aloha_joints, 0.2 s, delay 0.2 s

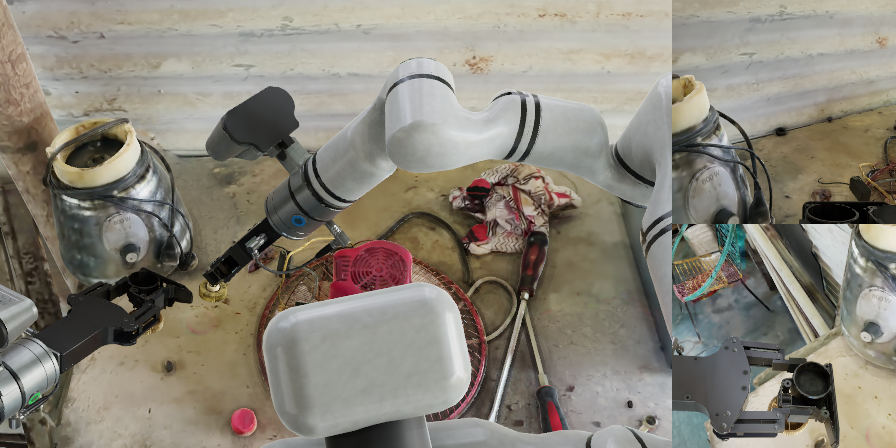R joints 79 83 -121 -92 -97 -64 212, 343 118 182, 17 59 -79, 78 -56 -26, 5. L joints 18 -101 72 119 90 64 -131, 353 210 147, 74 -55 -39, -59 -81 2, 43. Camera -149 60 812, 65 -10 -75, -15 -99 0
[0.320, -1.767, 1.253, 2.079, 1.572, 1.117, -2.283, 0.70, 1.387, 1.452, -2.117, -1.613, -1.687, -1.118, 3.708, 0.08]

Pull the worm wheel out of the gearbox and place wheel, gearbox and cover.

[0.162, -1.626, 1.184, 2.052, 1.627, 1.110, -2.509, 0.00, 1.375, 1.441, -2.129, -1.686, -1.691, -1.124, 3.637, 0.00]
